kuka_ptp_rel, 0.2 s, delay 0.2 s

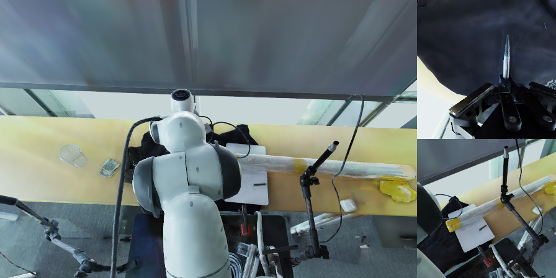R joints 12 57 0 -85 0 144 -24, 688 148 62, 2 1 -100, -59 80 -1, 8. Camera 145 13 1029, 50 3 -87, 6 -100 0

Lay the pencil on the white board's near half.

PTP_REL {A1 -0.08, A2 0.16, A3 0.06, A4 0.14, A5 0.05, A6 0.04, A7 -0.08}
GRIP(0.0)
